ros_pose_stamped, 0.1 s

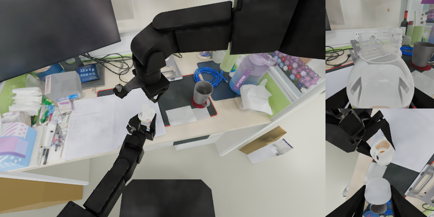R 494 59 242, -1 0 -100, 83 56 -1, 38. L 497 85 107, 95 -31 0, -31 -95 0, 55. Base. Camera 220 24 629, 50 0 -86, 0 -100 0
right_pose: {position: {x: 0.4943, y: 0.0591, z: 0.2417}, orientation: {x: -0.470, y: -0.883, z: 0.004, w: 0.006}}
right_gripper: {position: 0.0379}
left_pose: {position: {x: 0.4967, y: 0.0854, z: 0.1067}, orientation: {x: 0.697, y: -0.112, z: 0.700, w: 0.111}}
left_gripper: {position: 0.0549}
base: {forward: 0.0000, left: 0.0000, turn_left: 0.000}

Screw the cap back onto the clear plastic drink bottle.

right_pose: {position: {x: 0.4939, y: 0.0735, z: 0.2415}, orientation: {x: -0.438, y: -0.899, z: 0.002, w: -0.001}}
right_gripper: {position: 0.0000}
left_pose: {position: {x: 0.4967, y: 0.0855, z: 0.1067}, orientation: {x: 0.697, y: -0.113, z: 0.699, w: 0.111}}
left_gripper: {position: 0.0151}
